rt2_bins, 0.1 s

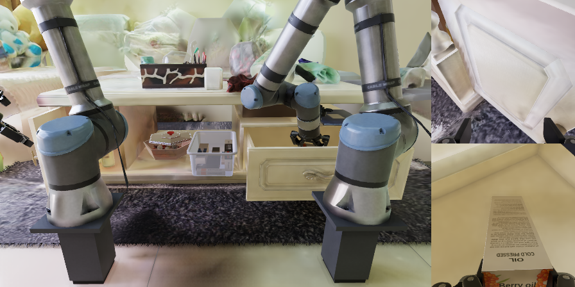R 404 -374 124, 51 -29 -81, -50 -86 0, 58. L 320 689 197, 47 -48 -74, -72 -70 0, 76. Camera -570 -3 493, 94 1 -33, 0 -100 -1

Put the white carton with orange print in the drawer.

0 128 128 119 130 131 128 206 128 128 128 128 128 128 34
